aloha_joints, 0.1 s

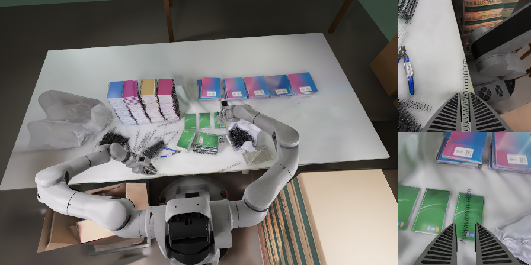R joints 14 -52 -102 -88 123 -36 -39, 653 -228 83, 45 5 -89, 9 -100 -1, 36. L joints -36 74 147 -108 -26 -2 -44, 354 218 23, -9 -46 -88, -98 19 0, 14. Camera -99 -31 1310, 48 -3 -88, -9 -100 -1
[-0.636, 1.291, 2.566, -1.877, -0.462, -0.038, -0.764, 0.12, 0.247, -0.906, -1.787, -1.544, 2.140, -0.629, -0.673, 0.30]

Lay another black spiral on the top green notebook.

[-0.668, 1.313, 2.571, -1.911, -0.471, 0.010, -0.780, 0.02, 0.337, -0.951, -1.791, -1.561, 2.026, -0.806, -0.502, 0.31]
